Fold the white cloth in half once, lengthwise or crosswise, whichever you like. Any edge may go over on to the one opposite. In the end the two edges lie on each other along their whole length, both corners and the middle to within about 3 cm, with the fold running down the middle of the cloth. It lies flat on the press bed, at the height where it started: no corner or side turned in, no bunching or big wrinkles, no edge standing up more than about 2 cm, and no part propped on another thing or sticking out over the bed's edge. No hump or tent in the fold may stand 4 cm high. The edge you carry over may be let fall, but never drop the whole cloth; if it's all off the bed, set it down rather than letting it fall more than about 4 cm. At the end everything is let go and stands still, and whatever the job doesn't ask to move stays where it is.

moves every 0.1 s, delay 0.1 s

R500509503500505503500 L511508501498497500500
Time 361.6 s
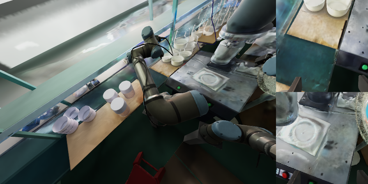C552 R669616348526586543586500448087 L521616432524587544587501450088

R499518507500510505500 L522517501496494500500
R499534513500520510491 L542533502492490500491
R498543517500525512491 L552541502489487500491
R499551519500529514484 L562548503487485499485
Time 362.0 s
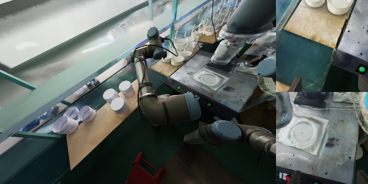C552 R668623351526588540576506436083 L531623433521589540591498458083

R498551519499529514493 L561547503488484499493
R498551519499529514487 L561548503488484499487
R497550519500529515494 L560548503488484500493
R498550519500528514487 L560548503488484500488
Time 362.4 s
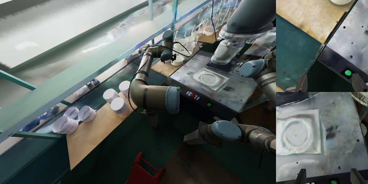C552 R668641358523593530546517413069 L553640433515594530597492477069

R498550519500529514493 L561547503488484500494
R498550520499529514487 L561548503488484500488
R498550519500529515494 L560548503488485500493
R498550520500529515488 L560549503488485500488
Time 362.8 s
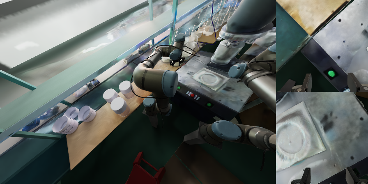C552 R667659365515596523509522403056 L574657434510598517599490499057

R498550519500529514493 L560548503488485499493
R498550520499529514490 L560549503488484499491
R498550520499529514500 L559549503488484499500
R498550521500529515500 L559550503488484500500
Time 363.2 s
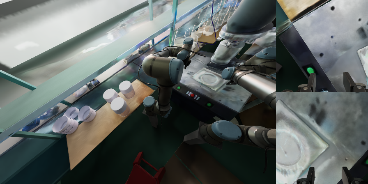C552 R666677372505598519470520407045 L596675435509600504598490519046

R498549520500529514500 L559550503488485500500
R498549520500529515500 L559552502488485500500
R498549521499529514500 L558552501488485500500
R498544519500525513500 L550548501489486500500
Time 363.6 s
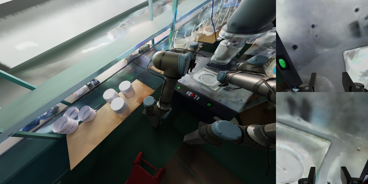C552 R666694380495598519436511424043 L617693436510599491592494539044

R498538517500522511500 L542542501491488500500
R499527512500516508500 L529531501493491500500
R499521509499513506500 L523524501495493500500
R500510504499506503500 L512513501497496500500
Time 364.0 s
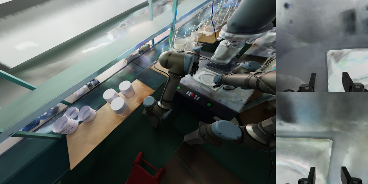C552 R665707386487597521418502443043 L631706437511598482586499552044

R500504503 L505507500
hold
hold
hold
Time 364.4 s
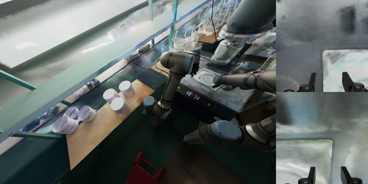C552 R665709387486597521415500447043 L633709437512597481584500554044

hold
R501506499 L500506499
R501512497 L500512499
R502516496 L499516498
R501517495 L500516498
R501512497 L500511498
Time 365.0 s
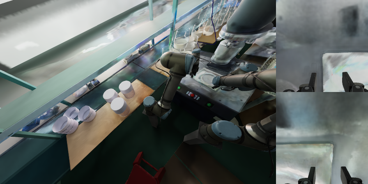C552 R666712386486597522416500446043 L633712437512597481584500554044

R500513497 L500512498
R500513499 L499513498
R500512498 L500512498
R500508499 L500508499
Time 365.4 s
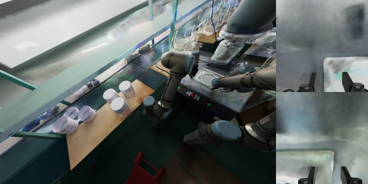C552 R666717385486597521416500446043 L633717436512597481584500554044

R500505499 L500505500
R500504499500499500460 L500503500500500500460
R500502499500499500460 L500502500500500500460
R500500499500500500460 L500501499500500500460
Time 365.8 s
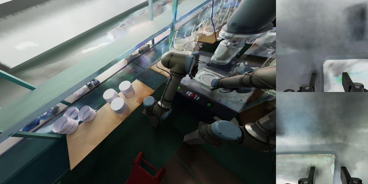C552 R666718385486597522416500446036 L633718436512597481584500554035

R500500499500500500471 L498501498500500501473
R499498496500500500483 L496499498500500501483
R500499497500500500491 L497500499500500500491
R501491497500500500491 L499492500499500500491
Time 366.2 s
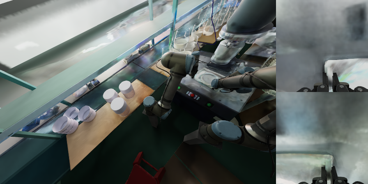C552 R666718385486597522416500446009 L633718436512597481584500554009

R503486500500501500491 L501485503500500500491
R506473502 L504471506
R508466503 L505463507
R506456501 L503454505
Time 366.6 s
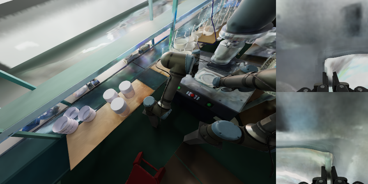C552 R666712385486596522416500446009 L634712436512597480584501554009

R502453498 L499451502
R498449496 L496447500
R497450497 L495447500
R498454498 L496452501
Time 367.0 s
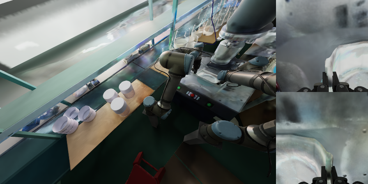C552 R667695385486596522416500446009 L634695436512597480584501554009

R500459499 L498458502
R501476499 L499475503
R501490499 L499487503
L499497502
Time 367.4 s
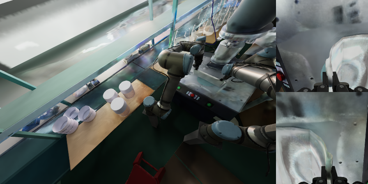C552 R666682385486596522416500446009 L633683436512597481584500554009

L499498502
L499498502
L499498502
L499498502
L499498502
R515501508 L513498511
R530501518 L528498521
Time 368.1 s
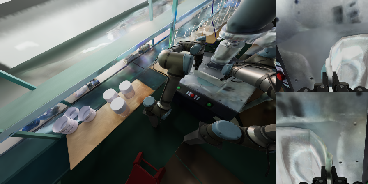C552 R667682385486596522416500446009 L634682437512597481584500554009

R542508525 L540507528
R542515525 L539515528
R539524523 L537525526
R537528522 L534528525
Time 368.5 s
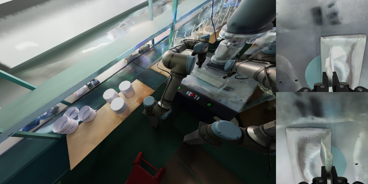C552 R680686394486596522416500446009 L647685445512597481584500554009

R530530516 L527530519
R524529513 L522528515
R518523509501500498535 L516523512501500498535
R516519509502500496535 L514519511503500496535
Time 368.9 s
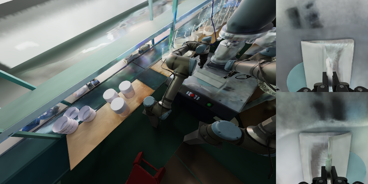C552 R690695400486596522416500446009 L657695452512597481584500554009

R516514508503500494535 L514513511504500494535
R516513509504500493525 L515512510504500494524
R516508509504500493512 L516508510504500493511
R516505510504500493500 L515505510504500494500
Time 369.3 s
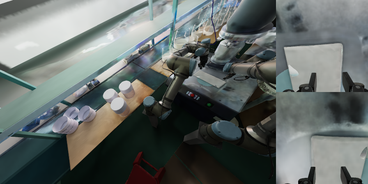C552 R696700404493596527416509446044 L662700456519597486584491554044

R510502506502500496500 L510502506503500496500
R505501503 L504500503
hold
hold
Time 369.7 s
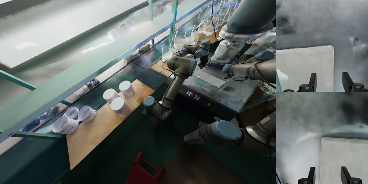C552 R699701405497596529417514447044 L665701458523597489583486553044

L501498500
L501498500
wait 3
R496491498 L497490498
R493482495 L493481496
R482471488 L481471488
R473468483 L472470483
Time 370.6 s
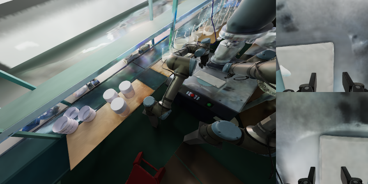C552 R698697404497596529417514447044 L664697456524597489583486553044

R461469476 L461471476
R456473472 L457475474
R457482472 L457483474
R462487475 L461488477
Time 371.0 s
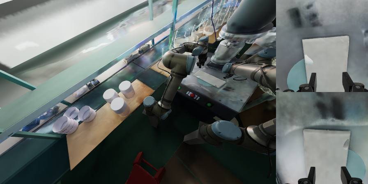C552 R684687396497596529417514447044 L651687448524597489583486553044

R477494485 L477495487
R489497493 L490498495
hold
L499502500
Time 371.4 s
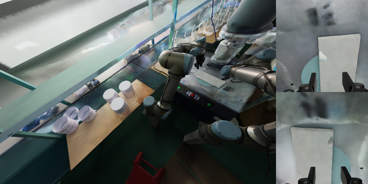C552 R677685391497596529417514447044 L643684443524596489583485553044

L499502500
L499502500
hold
hold
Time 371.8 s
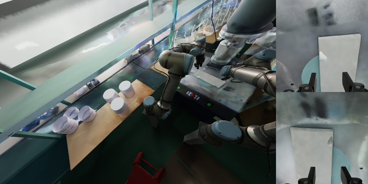C552 R677685391497596529417514447044 L643684443524597489583486553044

hold
hold
hold
hold
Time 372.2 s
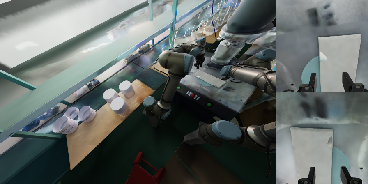C552 R677685391497596529417514447044 L643685443524597489583486553044

hold
hold
hold
hold
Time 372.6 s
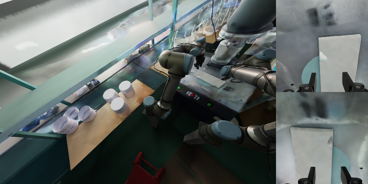C552 R677685391497596529417514447044 L643685443524597489583486553044

done
